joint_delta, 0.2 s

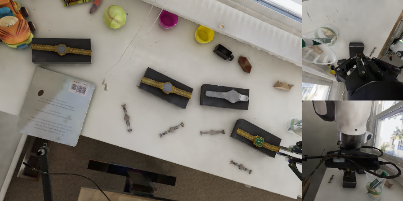R joints -1 -2 -45 -123 24 106 -130, 394 -267 73, 13 45 -88, -97 26 -1, 15. Camera 388 282 709, 11 -19 -98, 19 -96 21

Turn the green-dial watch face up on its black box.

R497517497498506507487517
